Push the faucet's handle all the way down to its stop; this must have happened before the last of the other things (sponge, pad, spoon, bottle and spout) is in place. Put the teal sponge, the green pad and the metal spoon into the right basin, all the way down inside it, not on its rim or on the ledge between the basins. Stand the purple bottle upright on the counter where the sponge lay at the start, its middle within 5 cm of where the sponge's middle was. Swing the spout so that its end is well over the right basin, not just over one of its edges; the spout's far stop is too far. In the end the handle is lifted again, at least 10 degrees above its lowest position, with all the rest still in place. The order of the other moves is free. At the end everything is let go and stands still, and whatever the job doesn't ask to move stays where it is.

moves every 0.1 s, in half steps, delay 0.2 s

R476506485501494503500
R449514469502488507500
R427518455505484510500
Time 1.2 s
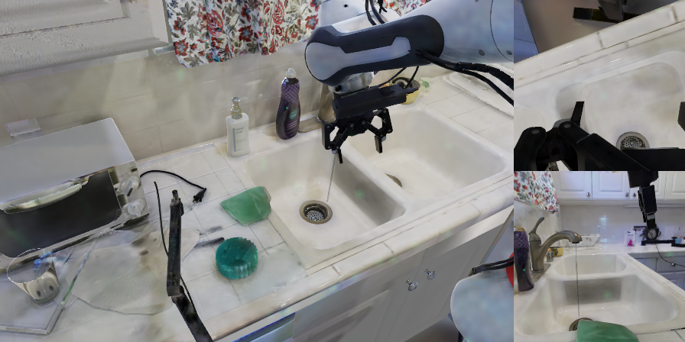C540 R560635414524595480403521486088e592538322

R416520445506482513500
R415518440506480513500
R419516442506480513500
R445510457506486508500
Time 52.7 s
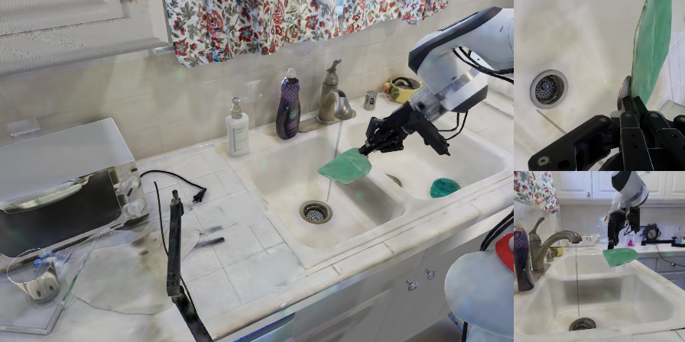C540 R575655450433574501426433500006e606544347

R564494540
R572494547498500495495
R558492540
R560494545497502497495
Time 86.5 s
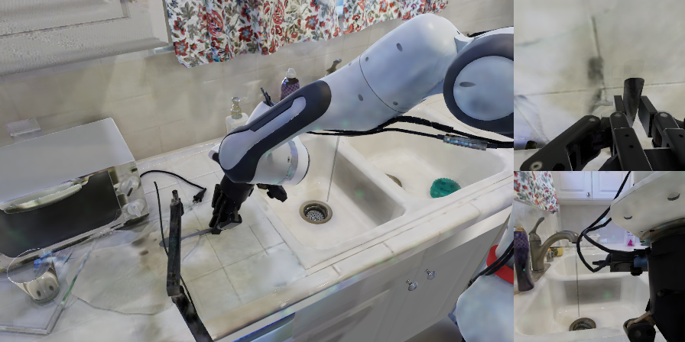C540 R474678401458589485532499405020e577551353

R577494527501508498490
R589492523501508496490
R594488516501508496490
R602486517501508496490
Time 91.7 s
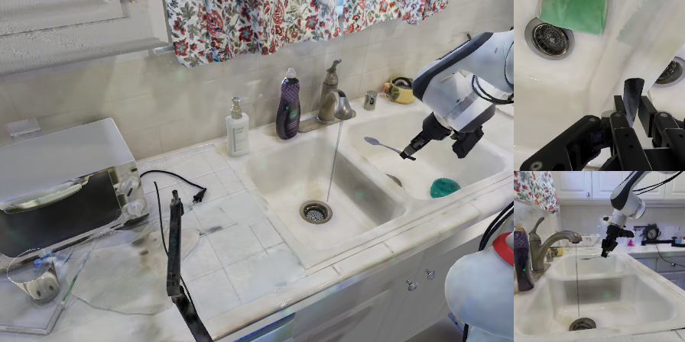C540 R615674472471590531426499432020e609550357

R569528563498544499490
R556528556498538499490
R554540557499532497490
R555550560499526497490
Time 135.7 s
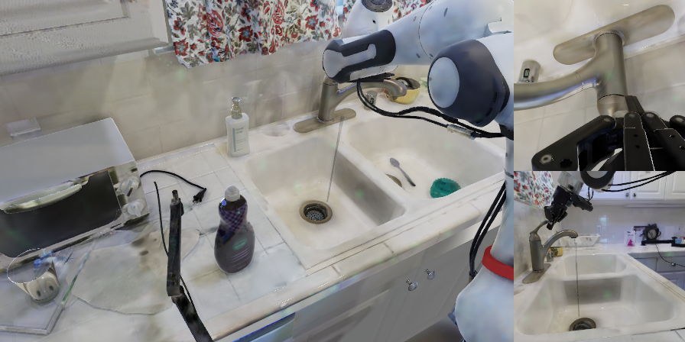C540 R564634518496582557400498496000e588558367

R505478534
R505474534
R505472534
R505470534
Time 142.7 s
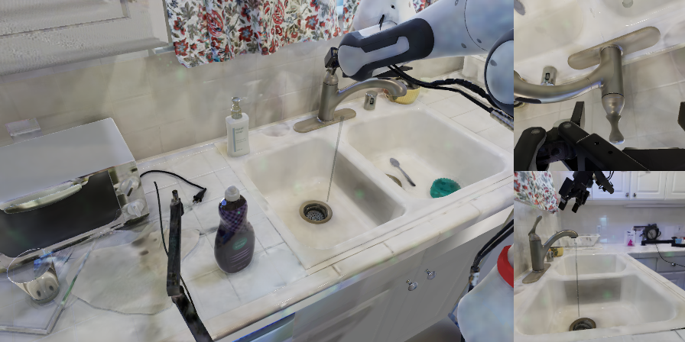C540 R566619494499582558400500498088e593543344

done
